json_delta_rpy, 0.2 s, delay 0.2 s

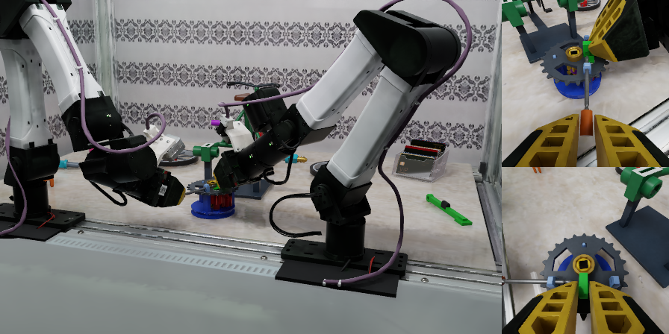R 143 -42 75, 38 73 -56, 88 -47 -1, 8. L 57 22 66, 78 -41 -47, -48 -88 -3, 11. Camera -865 -412 398, 92 29 -27, 30 -95 1

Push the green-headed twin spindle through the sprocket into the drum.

{"right": {"rotation": {"roll": 0.3, "pitch": 0.0, "yaw": 0.0}, "grip": 0.00}, "left": {"position": {"x": -0.2, "y": -0.3, "z": 0.6}, "grip": 0.09}}
